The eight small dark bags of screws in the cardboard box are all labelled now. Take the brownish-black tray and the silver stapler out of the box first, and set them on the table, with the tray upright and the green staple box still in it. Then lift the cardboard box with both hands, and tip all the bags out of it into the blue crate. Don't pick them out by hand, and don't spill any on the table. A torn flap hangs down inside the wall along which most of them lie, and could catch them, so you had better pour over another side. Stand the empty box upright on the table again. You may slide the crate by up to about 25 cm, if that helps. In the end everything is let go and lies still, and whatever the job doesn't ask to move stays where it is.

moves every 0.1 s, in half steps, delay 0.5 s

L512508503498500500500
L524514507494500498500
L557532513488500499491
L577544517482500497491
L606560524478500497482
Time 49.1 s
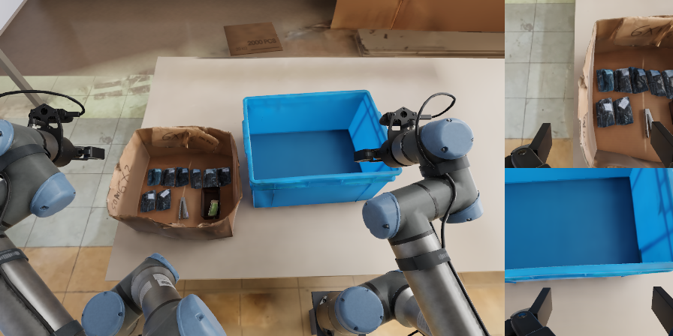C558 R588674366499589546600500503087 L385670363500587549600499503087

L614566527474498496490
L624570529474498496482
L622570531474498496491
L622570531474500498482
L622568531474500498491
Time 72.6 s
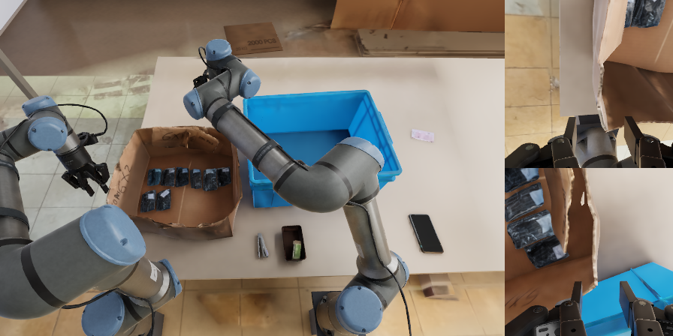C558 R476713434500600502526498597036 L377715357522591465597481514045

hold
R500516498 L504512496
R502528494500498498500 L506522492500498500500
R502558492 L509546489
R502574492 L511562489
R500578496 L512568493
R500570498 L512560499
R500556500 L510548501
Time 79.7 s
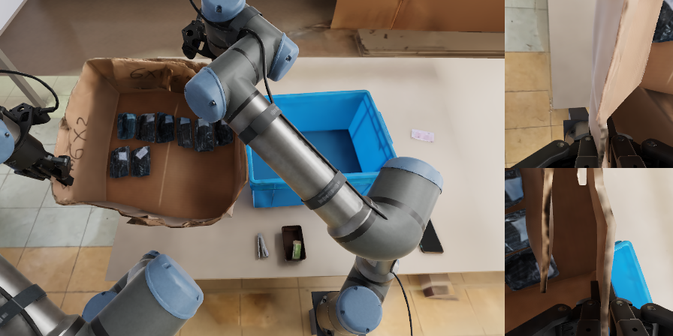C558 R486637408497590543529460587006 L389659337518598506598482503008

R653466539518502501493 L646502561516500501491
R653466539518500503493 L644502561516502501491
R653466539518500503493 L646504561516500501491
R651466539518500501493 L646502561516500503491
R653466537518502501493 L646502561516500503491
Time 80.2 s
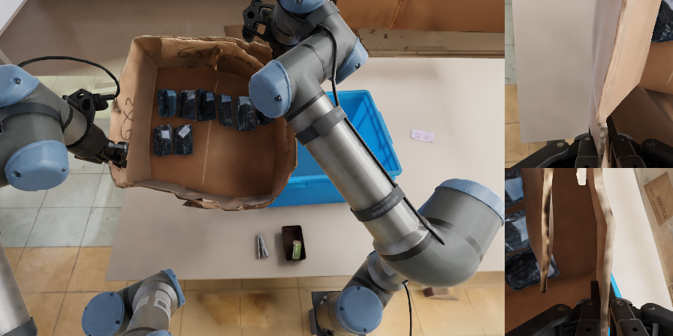C558 R520626415496583555530448580006 L421657350517596520599483500008

R652466535518502501493 L644500561516502503491
R652466535516500503493 L644500561516502501491
R653466537518500501493 L646500563516500501491
R651468541518502501493 L643502571518500501491
R647466543522502501493 L639504578518500501491
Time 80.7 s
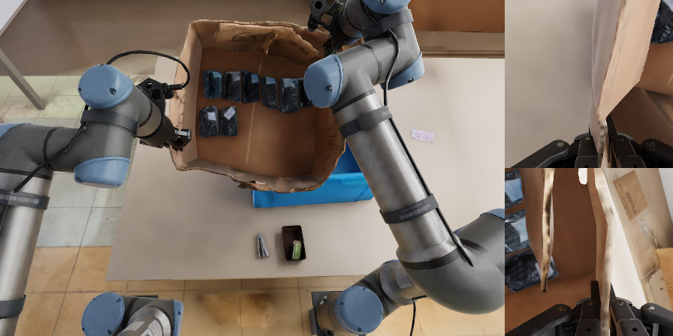C558 R554620425495575566531439573006 L455657364516593533599484497008

R626466560532502502493 L615514613530500502491
R605458576542500503493 L595524646540500504491
R561464586552500503493 L549534681550500505491
R533470588554500503493 L522540691552500505491
R505476584556500503493 L492538697554500505491
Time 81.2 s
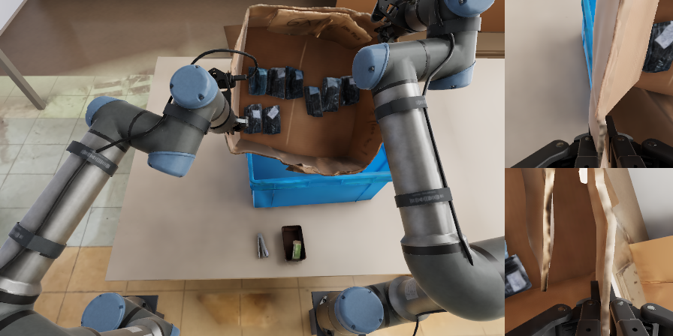C558 R589614433495566575533430564006 L489658380515588545599486494008

R499480580556500505493 L488534697554500505491
R497480548556500505493 L484520671554500505491
R499476520556500505493 L485508645554498505491
R504470468556500505493 L490488595554498505491
R506470436556500505493 L492478565556498505491
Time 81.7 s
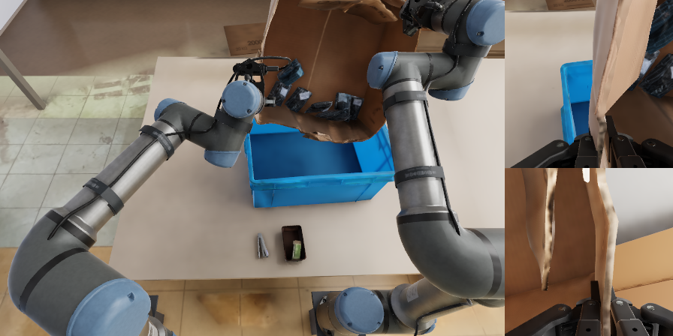C558 R606607452494535593535413535006 L504663417514567573599491490008

R511466387556502505493 L495462518556500505491
R510462363556500505493 L498454492556500505491
R512460335558500504493 L500438462554500505490
R514462327558500504493 L503432450554498505490
R513466321558502504493 L504424440554500505490
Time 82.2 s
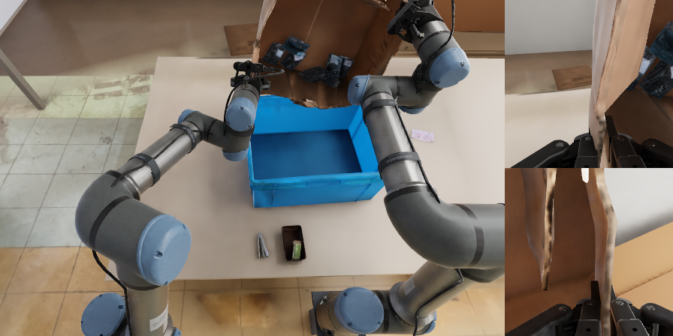C558 R606603458493491599538408494006 L502665450512529595599499488008

R515472323556500505493 L504422440554500505490
R514480339552500503493 L504422442550500503490
R513484355548500503493 L505426446546500503490
R508490397536502502493 L502448460532498502490
R506492428524500503493 L500462472522500503490
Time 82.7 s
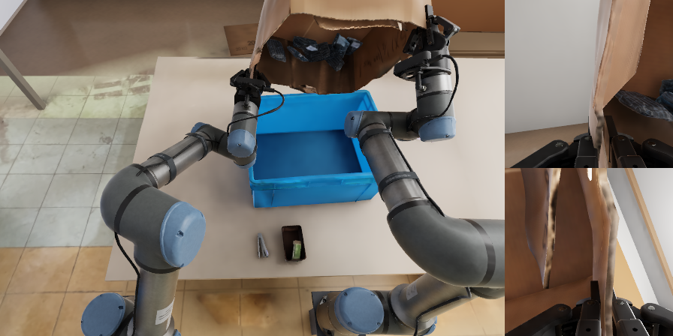C558 R608596425494448585541421455006 L502652445511485598599508490009

R504494466512500501493 L499486488510500501490
R503496482 L500494496
R502496494 L498502502
R504498496 L498502504
R504498496 L498504504
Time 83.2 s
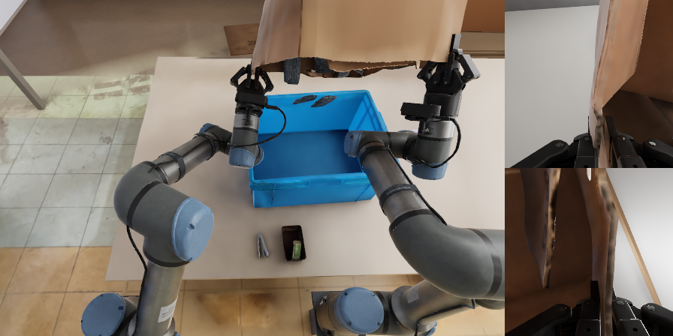C558 R610593394496421562543443430007 L503636432512452587599514494009

R504498496 L498504504
R502496498 L498504504
R502496498 L498504504
R502496498 L498502504
R502498496 L498504504
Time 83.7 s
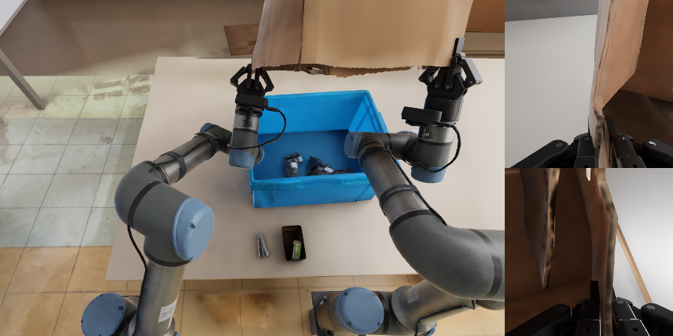C558 R610593391496419559543445428007 L503634431513449585599514494009

R502498496 L498502504
R502498496 L498504504
R502498496 L498502502
R502498498 L498504502
R502498496 L496504502
R501496514492502500493 L496514508490498499490
R500492532484502499493 L497524512482498499490
R496488572466502498493 L495546520464498496490
R494484601454500497493 L495562524452500497490
R490488631440500496493 L495572524438500496490
R491492643434500494493 L495572518434500496490
R490498637432500494493 L496564496430498494490
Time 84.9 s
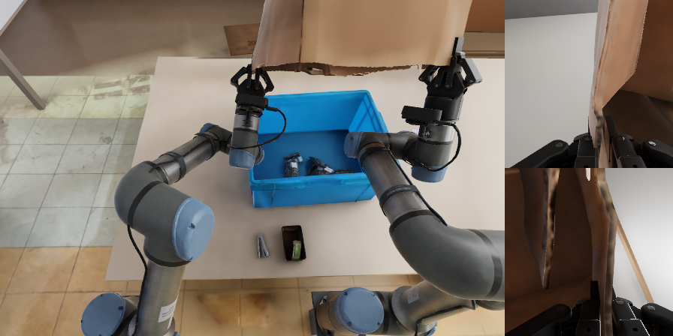C558 R610593393496421562543443430007 L503636432512452587599514494009

R491502623432500494493 L499558478430498494490
R494508593432500494493 L501542444428498494490
R494514572432500494493 L503534422428500494490
R497518524432500494493 L506518373430500494490
R500522492432500494493 L510510341430500494490
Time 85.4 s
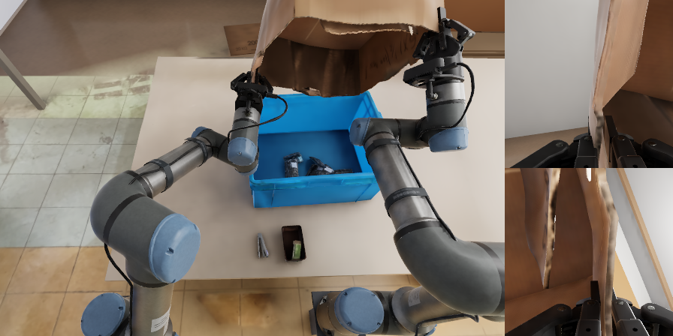C558 R608592421494456589541417461006 L503650436512493599599507489009

R497528450434502494493 L504494307432500496490
R488534435434502494493 L494484296432500496490
R453538427442500496493 L460482310438500496490
R426540432448500495493 L432482332444500495490
R393536450464500496493 L395492380460498496490
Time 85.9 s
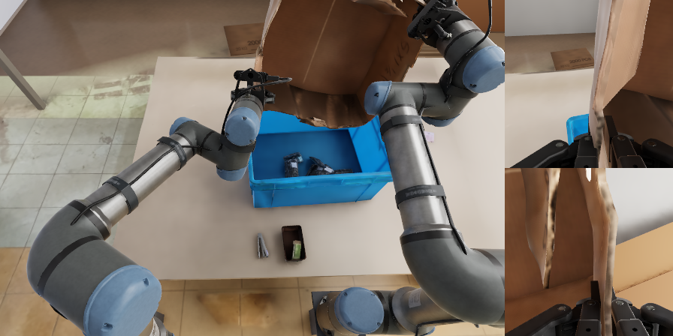C558 R607597439493512599537408514006 L504658418512548587599496488009

R377528461474500498493 L378496411472498498490
R366526474482500499493 L366504440482498499490
R364528474484500499493 L364506446482500499490
R364524478484500499493 L365506450484500499490
R364524476484498499493 L365504450482500499490
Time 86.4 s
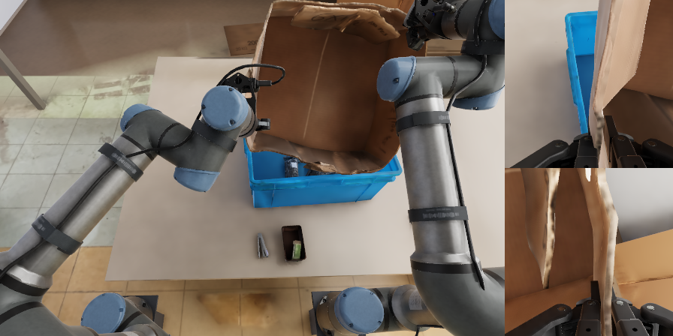C558 R597607425495557582533424556006 L496655376515583553599487493009

R362526478484498499493 L365504450484500499490
R362530478486500497493 L363504452482498499490
R362530478486500499493 L365504452484498499490
R364530478484500499493 L365502452482498499490
R364528476484500499493 L365500452484500499490
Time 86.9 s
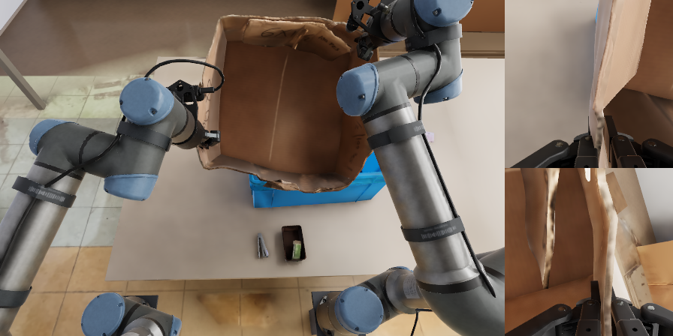C558 R566614419495570571532434568006 L466655362516590540599485495009

R364528476484500497493 L365500454484500499490
R362530476484500497493 L365500454484500499490
R362532478484500499493 L365500454484500499490
R362534476484500499493 L365500454484500499490
R362534476484498499493 L363500456484498499490
